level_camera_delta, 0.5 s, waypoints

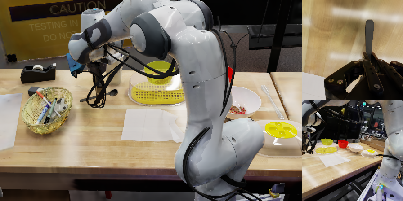R -202 877 1252, -1 100 1, -26 -1 96, 12. Camera 917, 0 59 81, 100 0 0

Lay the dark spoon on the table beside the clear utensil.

R623369503499465500488
